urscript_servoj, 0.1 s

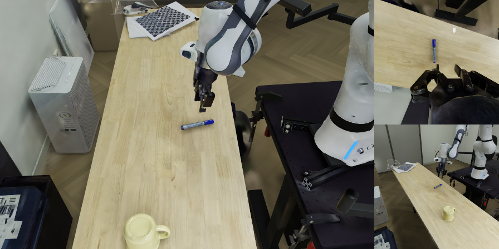R joints -11 9 -12 -151 22 166 -52, 411 -182 155, 12 2 -99, -17 99 0, 55. Camera 539 615 877, -7 -70 -71, -99 11 0
servoj([-0.1836, 0.1605, -0.2040, -2.6361, 0.3777, 2.8911, -0.9095])
rq_move(97)

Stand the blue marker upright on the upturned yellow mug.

servoj([-0.3094, 0.3370, -0.1296, -2.5474, 0.5091, 2.9481, -1.1005])
rq_move(100)
